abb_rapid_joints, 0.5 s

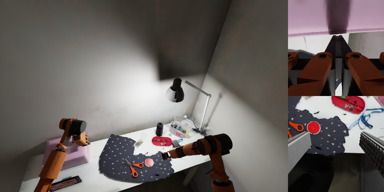R joints 116 -95 -103 -103 5 104 -5, 429 -138 190, 40 15 -90, 37 -93 0, 72. L joints -101 -100 98 -95 11 92 -117, 528 365 88, 29 2 -96, 90 34 27, 0. Torso joints 99. Base. Camera 61 -1 890, 77 2 -64, 4 -100 1
T_ROB_R: MoveAbsJ [115.6,-94.9,-103.0,-102.8,4.5,103.7,-5.4], vmax, fine, tool0;
T_ROB_R: g_MoveTo 71.8;
T_ROB_L: MoveAbsJ [-101.5,-99.5,98.0,-95.4,11.1,91.7,-117.1], vmax, fine, tool0;
T_ROB_L: g_MoveTo 0.0;
Set_torso [99.4];
Set_base [0.0,0.0,0.0];

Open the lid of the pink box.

T_ROB_L: MoveAbsJ [-101.5,-96.7,100.4,-97.8,8.4,94.7,-119.1], vmax, fine, tool0;
Set_base [0.0,0.0,-0.2];
